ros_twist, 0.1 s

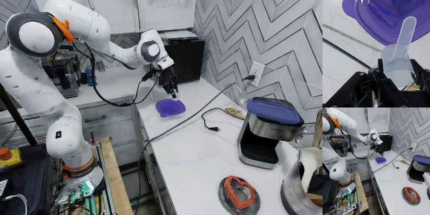R 536 85 157, 29 -29 -91, 77 64 4, 44. Camera 139 -568 602, 35 74 -57, 90 -44 -2

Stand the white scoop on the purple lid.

twist: {linear: {x: -0.011, y: 0.088, z: -0.081}, angular: {x: 0.00, y: 0.00, z: 0.00}}
gripper: {position: 0.005}
